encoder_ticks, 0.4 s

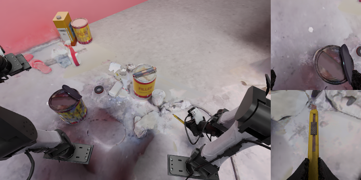R joints -32 103 24 -5 -39 -69, 225 -300 137, 39 48 -78, 65 -75 -14, 13. L joints 41 74 84 -68 -3 -6, 222 493 465, 35 39 -85, 75 -66 0, 93. Camera -84 -40 868, 57 7 -82, 12 -99 0
1680,3225,2315,1993,1607,1263,13,2519,2888,3001,1276,2008,1978,93

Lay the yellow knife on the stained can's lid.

2143,3038,2292,2117,1687,1754,0,2519,2888,3001,1276,2008,1978,94
